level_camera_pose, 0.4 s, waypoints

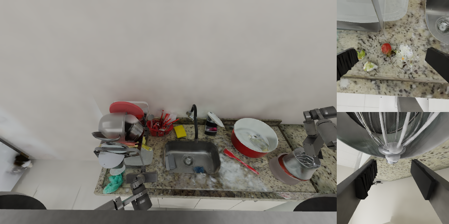R 902 838 382, 42 74 -53, 78 1 62, 47. L -146 950 336, -2 89 45, 100 0 5, 96. Base. Camera 1061, 0 74 68, 100 0 0
R725710345542574447578501562047 L463737334498589545600500505096 B500500500

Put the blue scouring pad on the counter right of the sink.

R725709346542574447578501562048 L463737334498589545600500505095
